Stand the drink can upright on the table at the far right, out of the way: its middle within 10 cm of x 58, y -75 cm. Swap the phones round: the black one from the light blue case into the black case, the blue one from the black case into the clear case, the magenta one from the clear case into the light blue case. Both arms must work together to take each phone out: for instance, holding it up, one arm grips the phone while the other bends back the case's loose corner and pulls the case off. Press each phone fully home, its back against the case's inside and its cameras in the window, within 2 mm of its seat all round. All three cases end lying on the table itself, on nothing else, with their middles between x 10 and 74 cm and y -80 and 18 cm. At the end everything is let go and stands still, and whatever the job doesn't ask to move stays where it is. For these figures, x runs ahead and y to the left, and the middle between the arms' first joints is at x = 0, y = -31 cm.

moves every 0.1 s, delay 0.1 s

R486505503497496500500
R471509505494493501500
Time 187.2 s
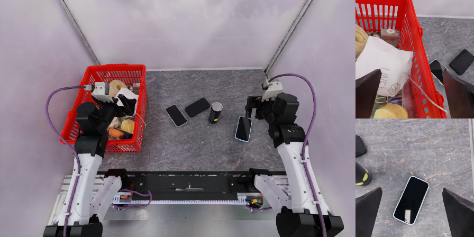C561 R588654353500546589600492505084 L444639353524515596596479480084

R467511506493492501500
R465511507492493502500
R467505508493494502500
R471499509495496502500
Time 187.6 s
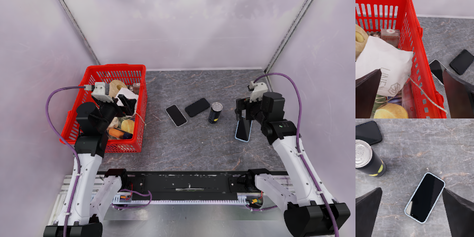C561 R576661353489555583598494518084 L444639353524515596596479480084

R467497511495495503500
R469497511496495503500
R469497511496495503500
R479495508498498502500
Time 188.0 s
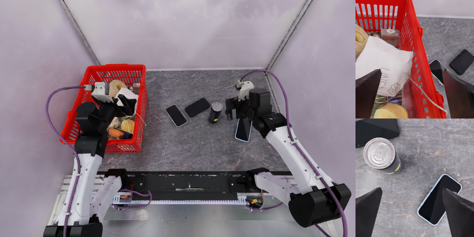C561 R565665355481562576596497527084 L444639353524515596596479480084

R483493508499499502500
R485491508500499502500
R485490509500499502500
R485491508500499502500
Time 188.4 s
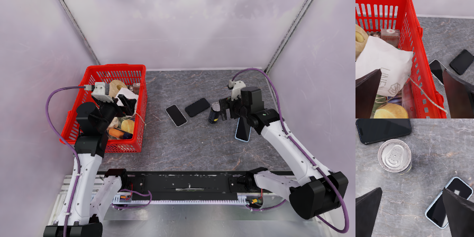C561 R559667356477565572595498532084 L444639353524515596596479480084

R488491507500500502500
R489490507500500503500
R490490508500500502500
R490491508
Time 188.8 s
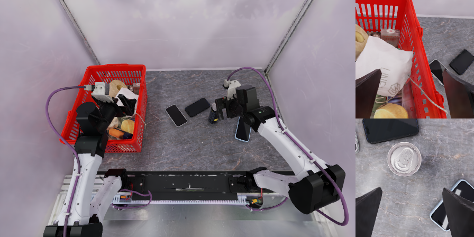C561 R556668357475567570594500534084 L444639353524515596596479480084

R489491507500499502500
R492490506
R495488506502501503500
R496487505502501503500
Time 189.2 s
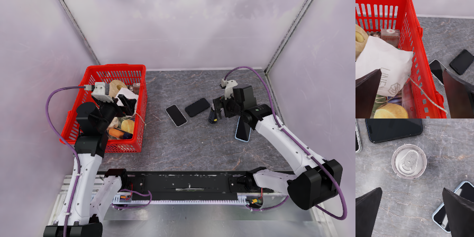C561 R554669357474568568593500536084 L444639353524515596596479480084

R496487505502501503500
R496487505503501502500
R496487505503501502500
R497489505502501502500
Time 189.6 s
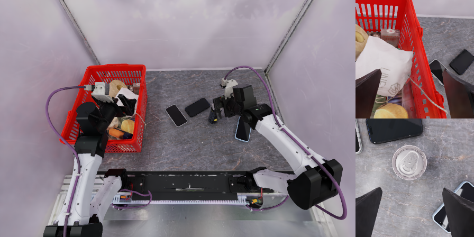C561 R553668358474568568594501535084 L444639353524515596596479480084

R499493503
R500498502
hold
R501503499
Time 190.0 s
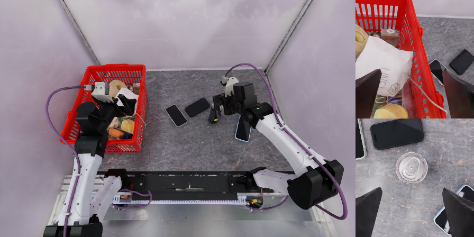C561 R552666359473566570594502535084 L444639353524515596596479480084

R501502499
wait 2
R498513504501499500500
R495526507
R494538511
